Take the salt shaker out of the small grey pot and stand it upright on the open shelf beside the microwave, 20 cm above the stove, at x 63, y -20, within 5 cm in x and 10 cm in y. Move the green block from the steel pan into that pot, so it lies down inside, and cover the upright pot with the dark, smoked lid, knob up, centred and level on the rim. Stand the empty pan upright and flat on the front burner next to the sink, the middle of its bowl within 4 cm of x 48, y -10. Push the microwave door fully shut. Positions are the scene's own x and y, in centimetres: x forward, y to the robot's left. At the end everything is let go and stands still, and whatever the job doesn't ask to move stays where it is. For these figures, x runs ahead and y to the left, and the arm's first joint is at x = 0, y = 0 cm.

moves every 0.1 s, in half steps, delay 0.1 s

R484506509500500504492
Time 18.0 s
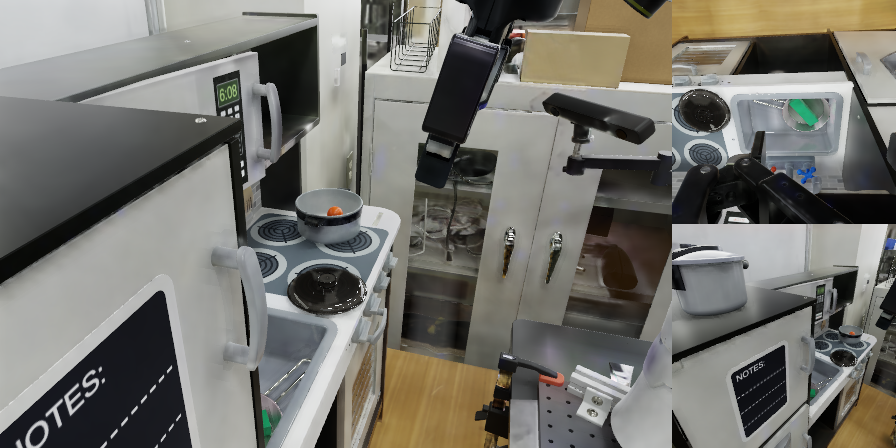C527 R522539347480597512466505406088e655483347

R465514517501500507492
R429528541504500518475
R402540562505502523483
R380554589509500533462
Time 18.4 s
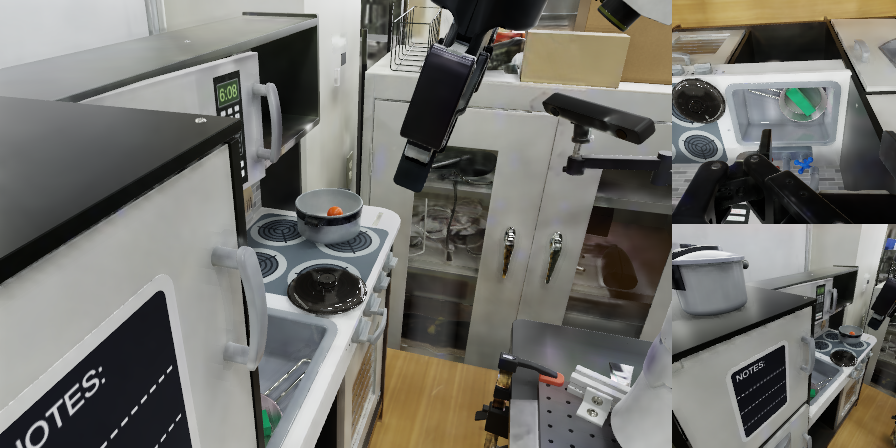C527 R516541348474596512466503406072e653482346

R371562607512498536478
R367564617515496540480
R372564621515496543500
R376554614514496537500
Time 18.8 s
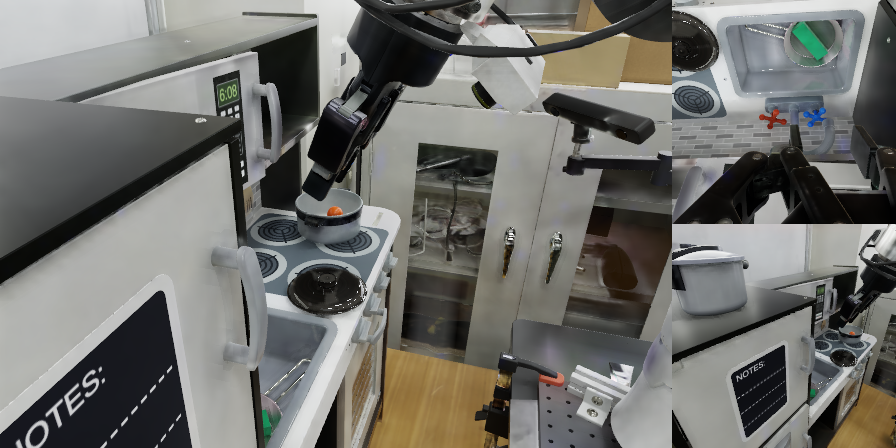C527 R494550364452586517465500406042e641475345

R380546605512496532500
R391530582510496519500
R399516563506496510500
R412502543505496503500
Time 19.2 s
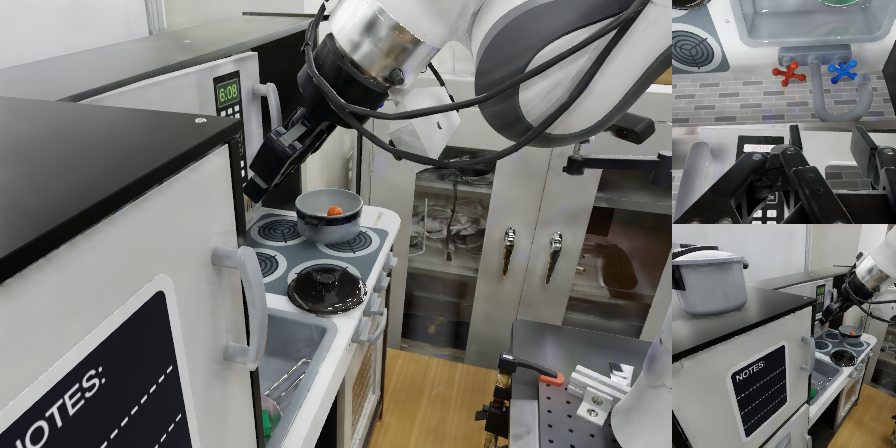C527 R479558378441578521466499406042e623468346

R421490532
R434486525
R444488524
R452490521
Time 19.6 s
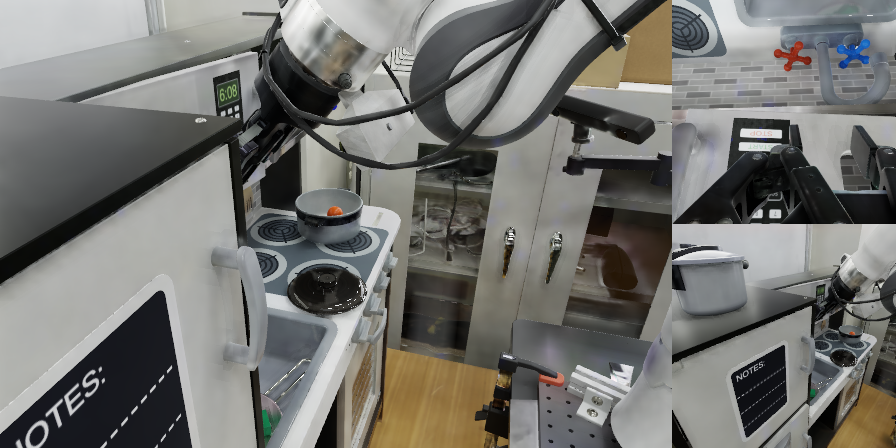C527 R470557382441578520467499406042e612466349

R456490522
R463492518
R466492516
R474492513
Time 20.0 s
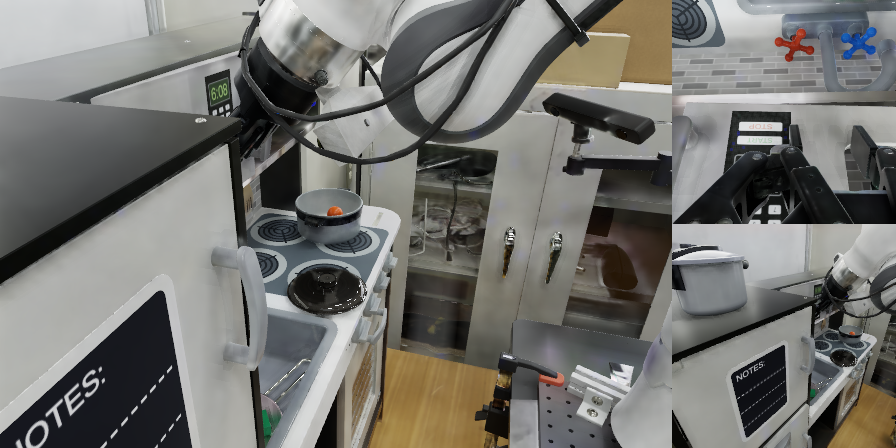C527 R465557383441578520467500405042e607465351

R481492510
R484490507
R487490507
R489490508
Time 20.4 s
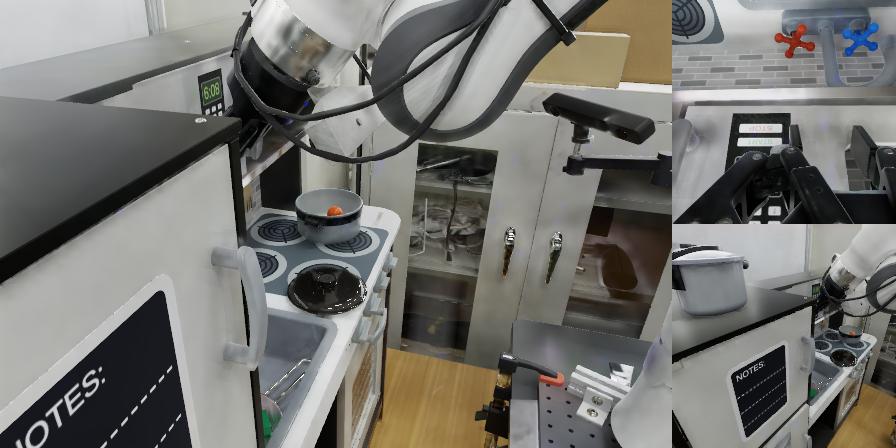C527 R464558384441578520467500405042e606465352

R489490508
R489492508
R493494505
R495498502
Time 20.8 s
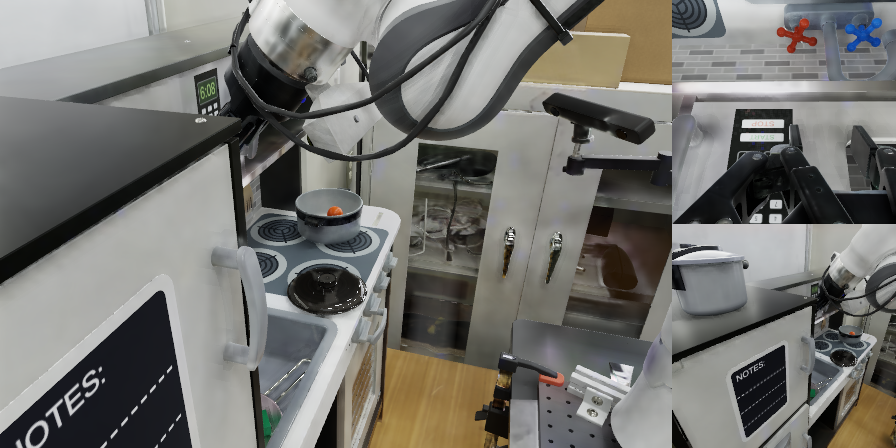C527 R463556385440577521468501405042e605465352

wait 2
R518504501497504501500
R539508499499506502500
R571530525501514503500
R603550550503524504500
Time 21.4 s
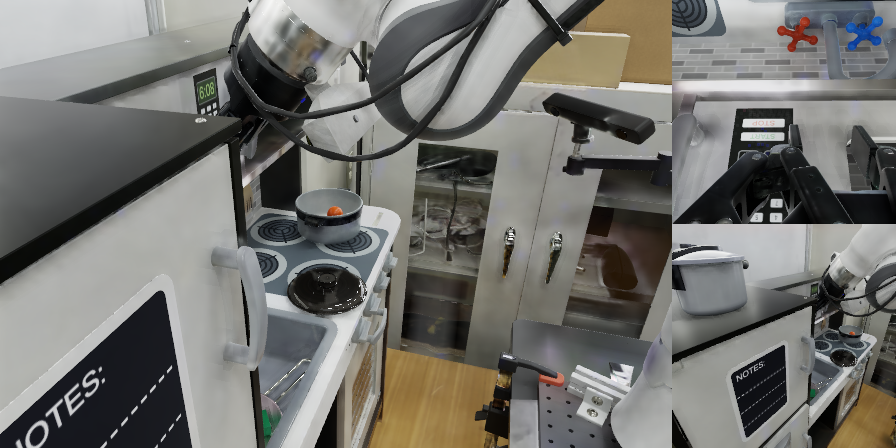C527 R464557385440577521468501405042e605465351

R621572592507534504500
R629584619511542504500
R624584644512548502500
R617582658512552500500
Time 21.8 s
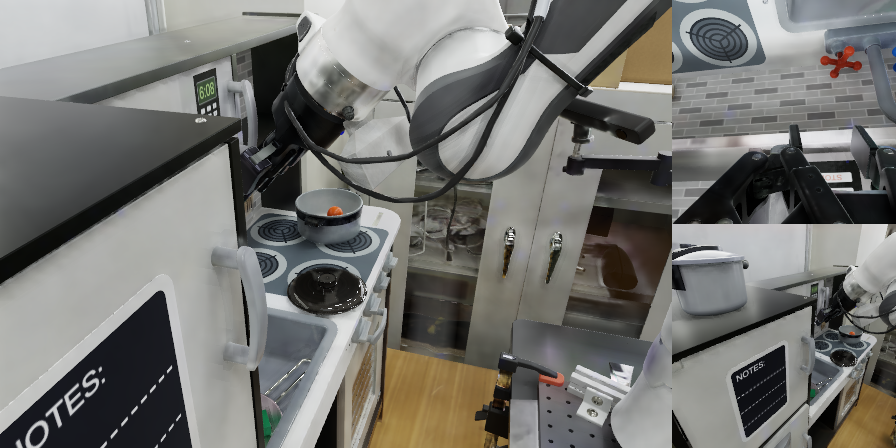C527 R477570400443576533451501413042e602466346

R603568670507556495500
R590556677504558493500
R573548675501558494500
R555546670498558495500
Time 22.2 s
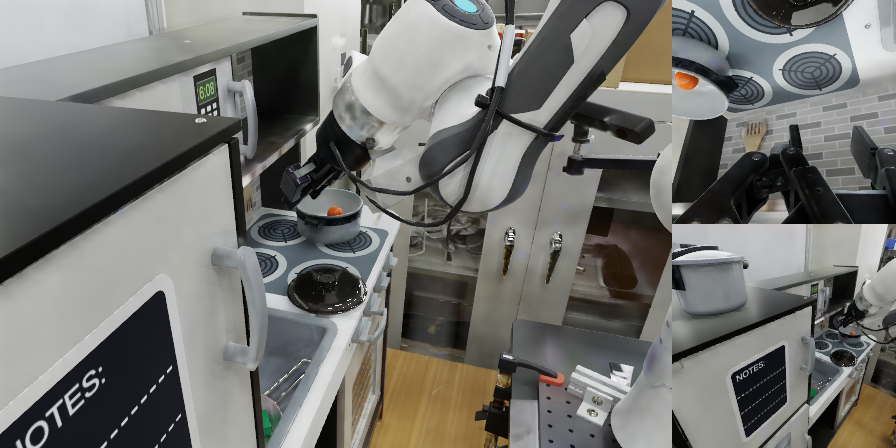C527 R490581426457577547429503429042e589469344

R539548661497556496500
R532554654496554495500
R528554641494550494500
R526554631495548493500
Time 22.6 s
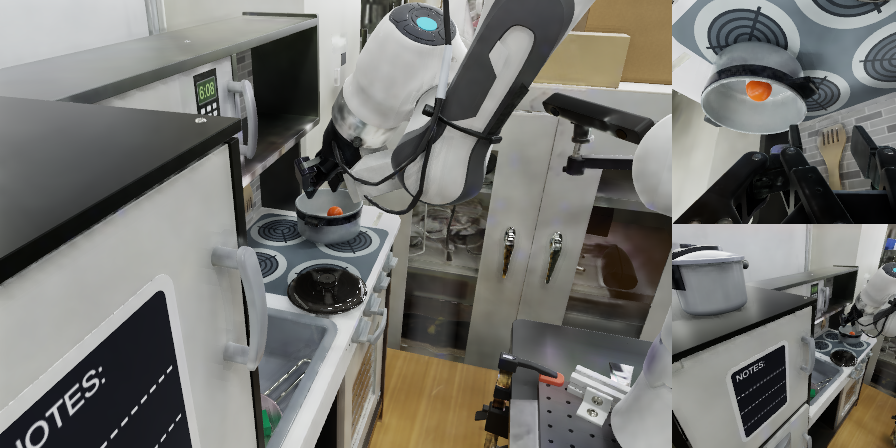C527 R494588448469579553415502448042e574471350

R523546608497540494500
R519540586499534493500
R518536562502528492500
R518536551503524490500
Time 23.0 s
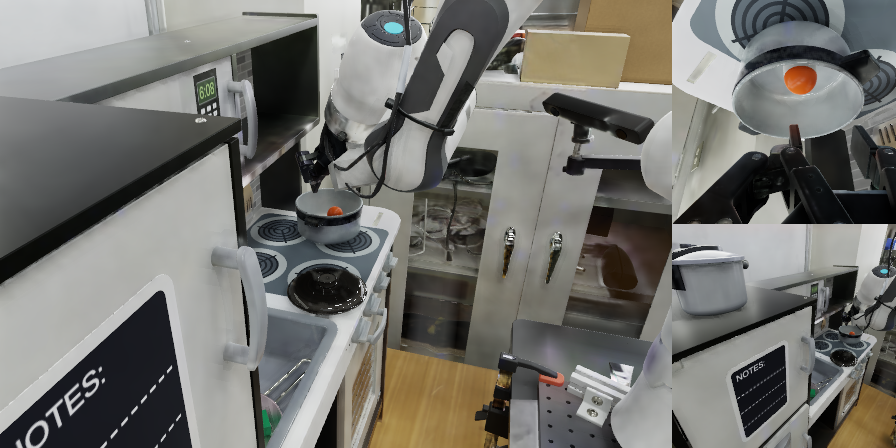C527 R496592462477581553408499461042e566474359

R516530534505518491500
R514524524505514491500
R514518517505510491500
R514516512504508493500
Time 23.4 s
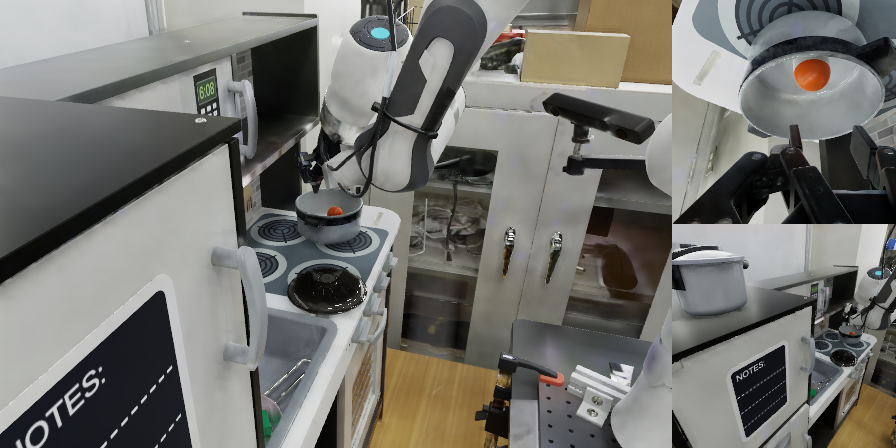C527 R496594465480582554406501465042e563476360

R515514510504508493500
R517514511504508493500
R515512510506506494500
R510510508505504496500
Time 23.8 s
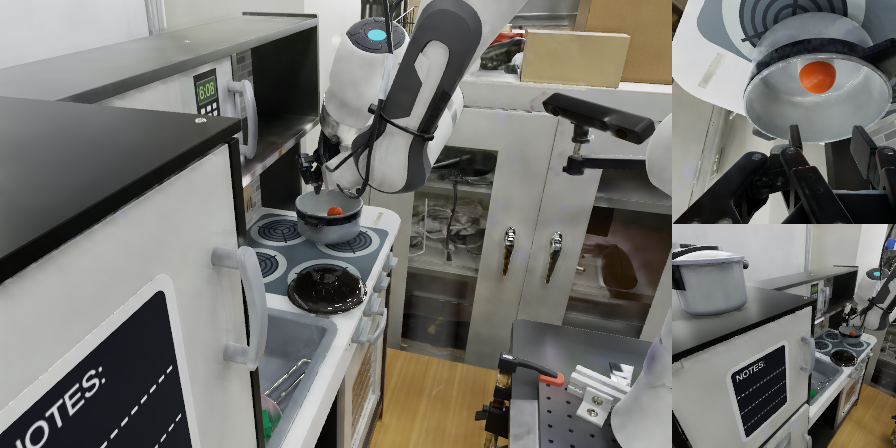C527 R497595466483582555405502468042e562477359

R504506502
hold
R497498496
R497496496
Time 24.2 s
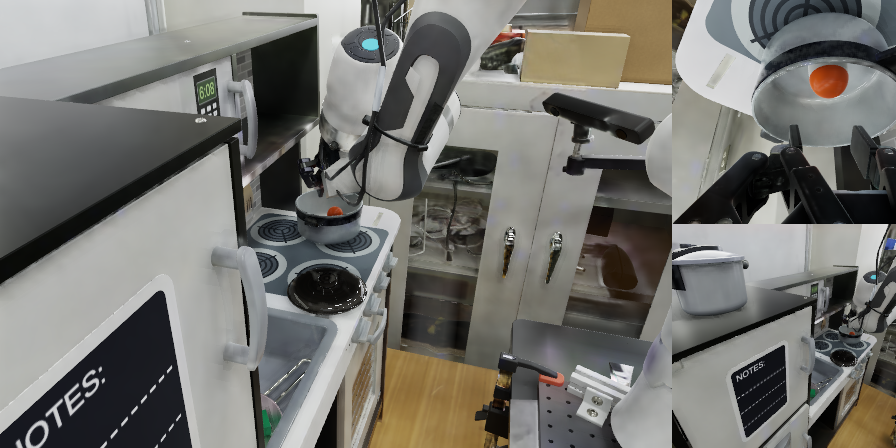C527 R497597467485581557405505469042e559479358

R501494498
R503496499
R503496499
R502496496
R500498496
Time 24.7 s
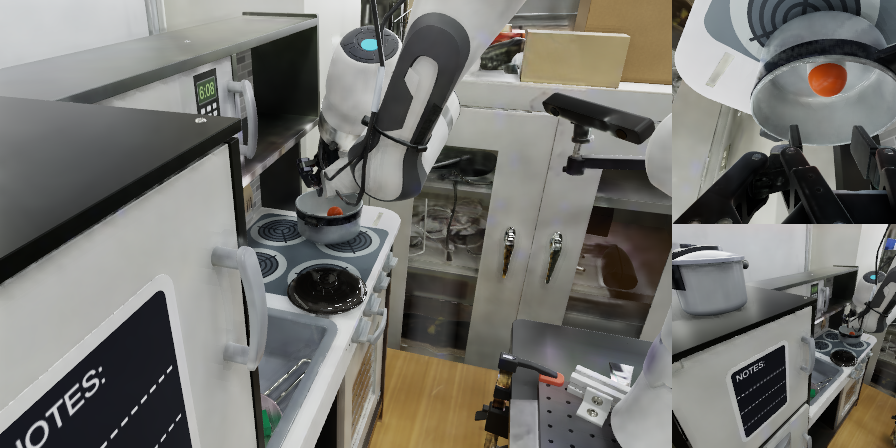C527 R498596467485581557405504469042e559479357

R498498495
R499500493
R500500496
R500500496
R502500496
R504502497
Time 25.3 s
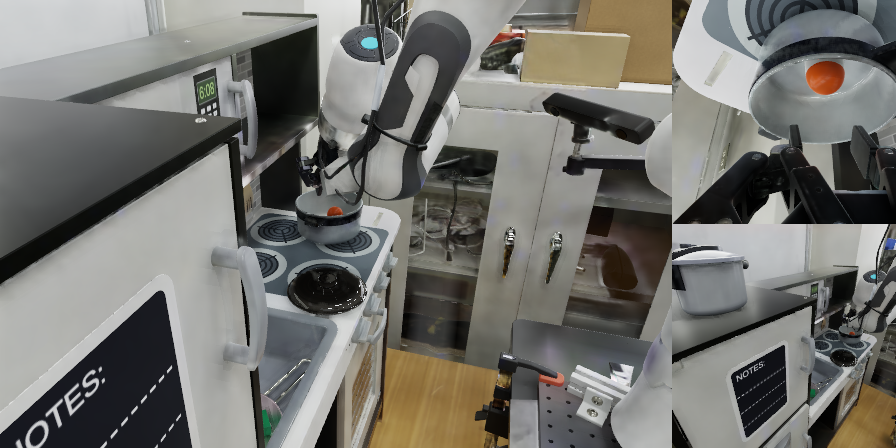C527 R497596467485581557405504469042e559479357

R504502497
R505502498
R503502499
hold
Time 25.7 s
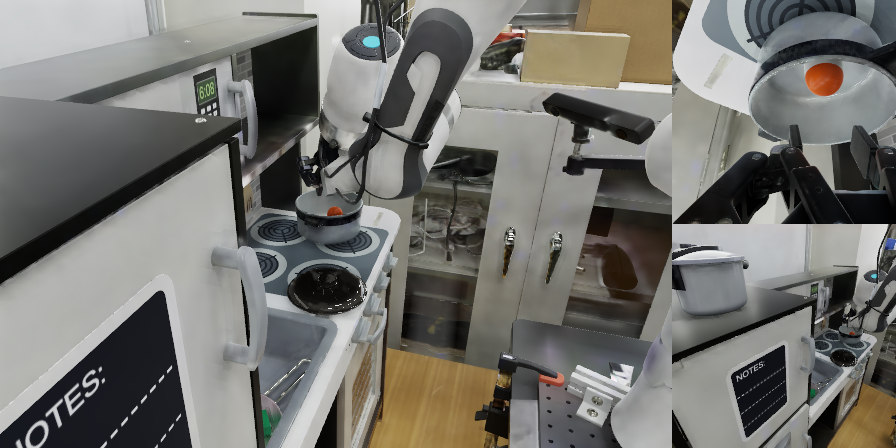C527 R498596466484581556405503469042e560478358

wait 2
R500518500499500497500
R501536498497504496500
R501548498
R503554504
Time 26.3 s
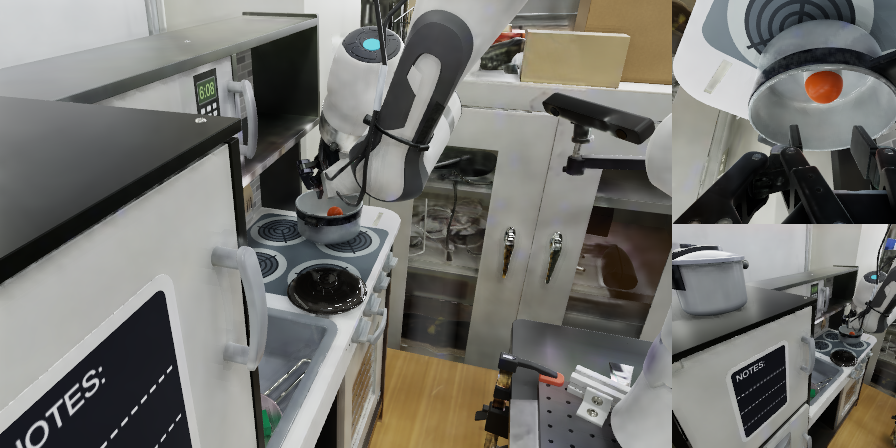C527 R498599465485582555405503469042e559479358

R503552506
R503548506
R503542506504504500500
R502538505504504500500
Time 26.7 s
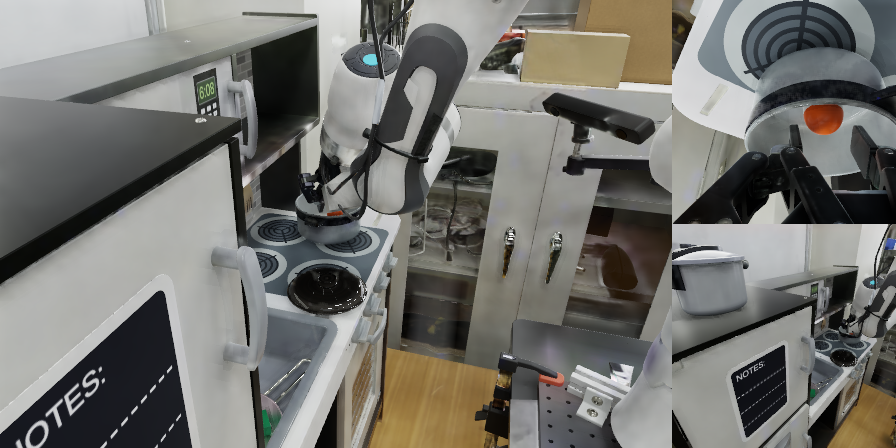C527 R498603464485583554405503468042e557480360

R502530508504506500500
R501522510504506500500
R499516513504506500500
R498514512503506499500
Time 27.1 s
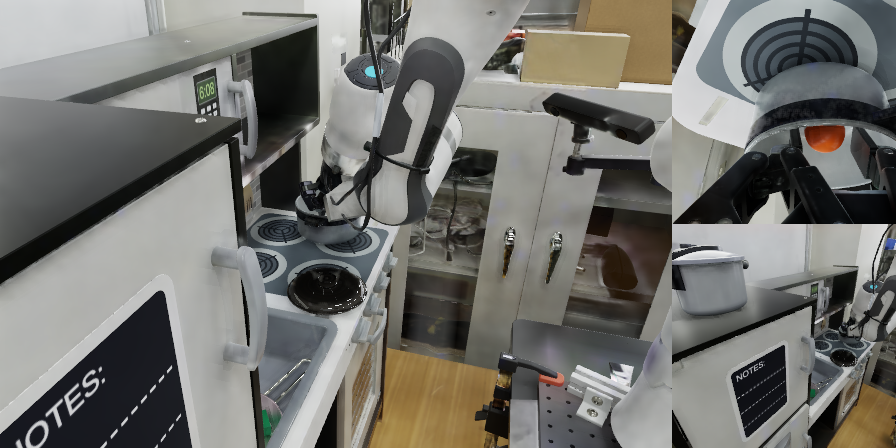C527 R498606463485583554405503468042e555481360

R499514511503506499500
R499514511503506499500
R498512512504504497460
R496508511504502497460
